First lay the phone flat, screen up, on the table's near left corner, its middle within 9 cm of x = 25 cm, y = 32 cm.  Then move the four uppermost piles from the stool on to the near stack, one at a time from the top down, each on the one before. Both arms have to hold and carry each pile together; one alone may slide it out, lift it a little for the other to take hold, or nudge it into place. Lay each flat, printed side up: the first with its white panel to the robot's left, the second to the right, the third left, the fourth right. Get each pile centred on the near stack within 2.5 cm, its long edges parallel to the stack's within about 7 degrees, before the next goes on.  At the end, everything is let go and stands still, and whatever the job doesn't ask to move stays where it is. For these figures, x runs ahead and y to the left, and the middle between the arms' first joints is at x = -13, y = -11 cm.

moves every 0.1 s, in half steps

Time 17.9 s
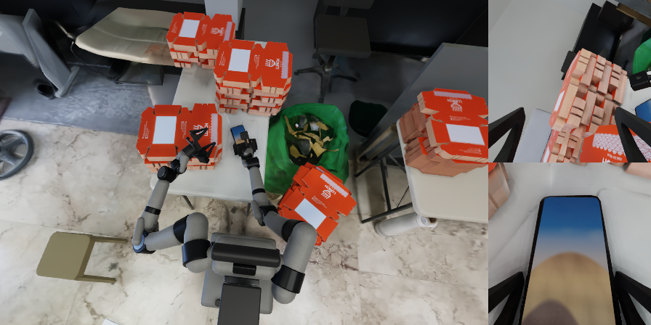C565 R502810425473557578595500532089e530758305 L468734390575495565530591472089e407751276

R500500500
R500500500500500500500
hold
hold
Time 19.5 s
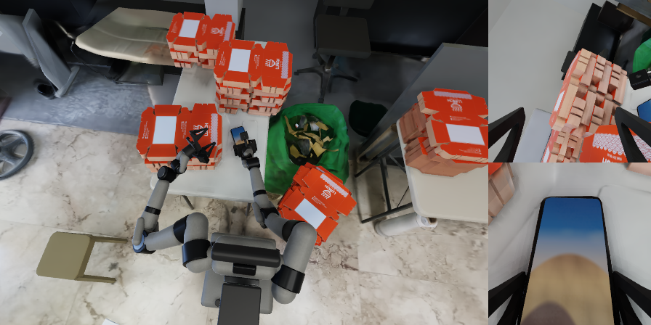C565 R503808422474558577595500532084e533761302 L468734390575495565530591472089e407751276

R528450477506484499490
R530468459502468500490
R536486442500464500490
R535496434500464500490
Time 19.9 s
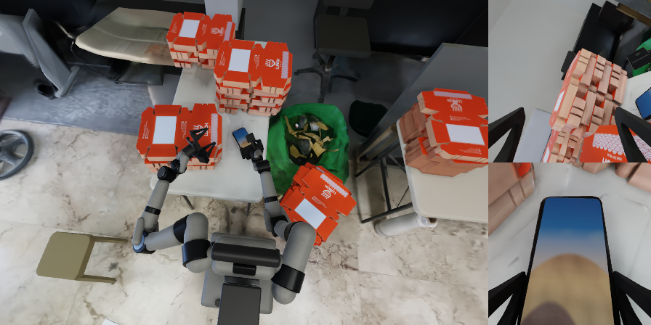C565 R510801413458557571586500551084e545768294 L468734390575495565530591472089e407751276

R517494456500476500490
R511494455502480498490
R504486441504474502490
R509490435502472502490
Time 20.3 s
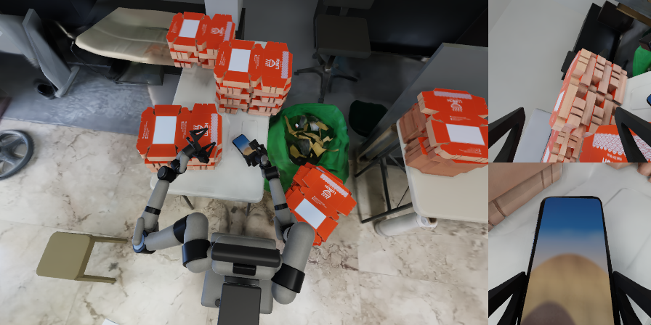C565 R513800402447557563576499565084e557771286 L468734390575495565530591472089e407751276

R511504432500474498490
R500502428500474500490
R492498424500472502490
R491496455500482502490
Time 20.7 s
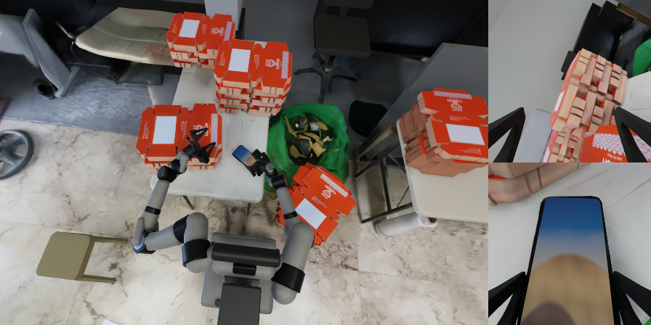C565 R514803388438558553565500576084e567772277 L468734390575495565530591472089e407751276

R487494455500484500490
R477490440502476502490
R474490426502470504490
R476498426500472500490
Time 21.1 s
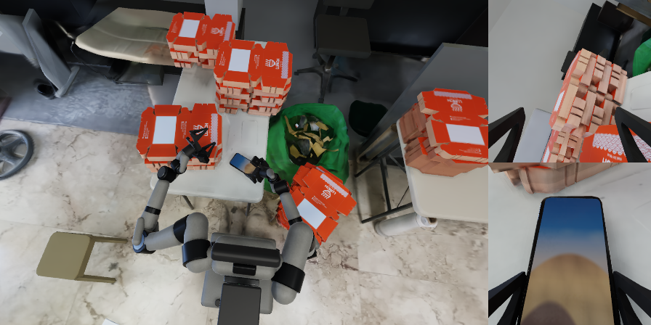C565 R512802376431558542552500585084e573771271 L468734390575495565530591472089e407751276

R472494427502470500490
R469488437504472502490
R467490441502476500490
R459494436500474500490
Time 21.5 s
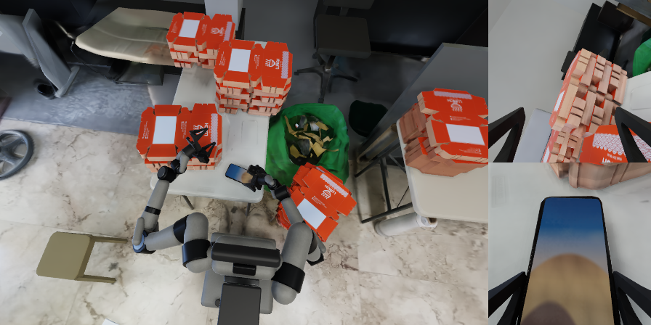C565 R506802363425559530536499593084e579769267 L468734390575495565530591472089e407751276

R455494435500472502490
R446496452500478502490
R434496467500482502490
R425494476500484504490
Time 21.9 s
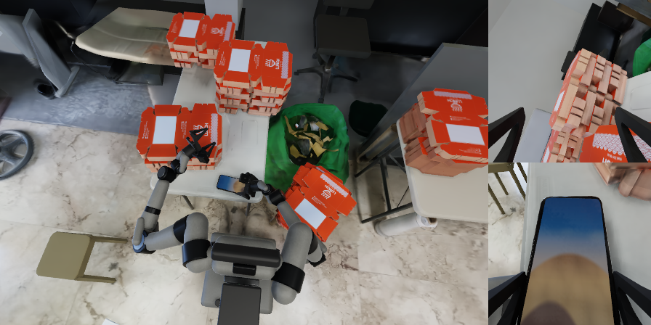C565 R497804353421559517523502597084e579769266 L468734390575495565530591472089e407751276

R427486494504486502490
R424484502504488502490
R420480507504488502490
R447482508506494501490
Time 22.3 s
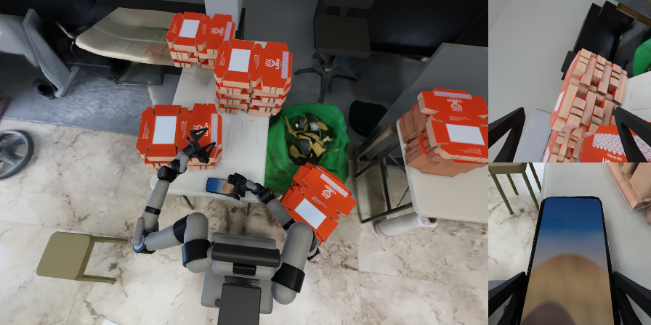C565 R481803350419558510513502599084e573770273 L468734390575495565530591472089e407751276

R447482508504494502490
R436488507504494500490
R416482507504494502490
R445480510504498504490
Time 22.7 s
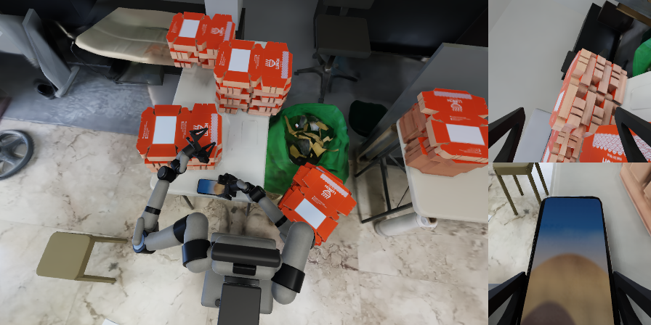C565 R469804350419558506509502600084e566771278 L468734390575495565530591472089e407751276

R445480516506498503490
R435490517
R417486513504498502490
R443478512
